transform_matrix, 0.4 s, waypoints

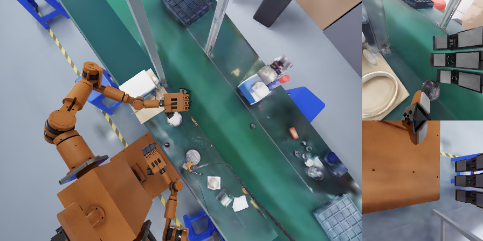R 87 44 -167, -16 -9 -98, -77 -61 19, 91, tips -130 -40 142, -196 -142 126, -175 -174 122, -148 -199 110. L 537 270 69, 5 51 -86, 96 22 19, 34, tips -132 62 127, -139 111 124, -103 126 124, -80 151 113. Camera 424 53 1168, 5 8 -100, 81 -58 -1
right matrix: 0.615 -0.771 -0.164 0.087 -0.788 -0.608 -0.094 0.044 -0.027 0.187 -0.982 -0.167; gripper: 0.091; thumb: -0.130 -0.040 0.142; index: -0.196 -0.142 0.126; middle: -0.175 -0.174 0.122; ring: -0.148 -0.199 0.110
left matrix: -0.283 0.958 0.054 0.537 0.834 0.218 0.506 0.270 0.473 0.188 -0.861 0.069; gripper: 0.034; thumb: -0.132 0.062 0.127; index: -0.139 0.111 0.124; middle: -0.103 0.126 0.124; ring: -0.080 0.151 0.113

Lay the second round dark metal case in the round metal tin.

right matrix: 0.616 -0.771 -0.163 0.088 -0.788 -0.609 -0.093 0.044 -0.027 0.185 -0.982 -0.167; index: -0.195 -0.142 0.126; middle: -0.175 -0.175 0.122
left matrix: -0.340 0.940 0.000 0.460 0.814 0.295 0.500 0.194 0.470 0.170 -0.866 0.065; gripper: 0.033; thumb: -0.132 0.061 0.128; index: -0.140 0.111 0.125
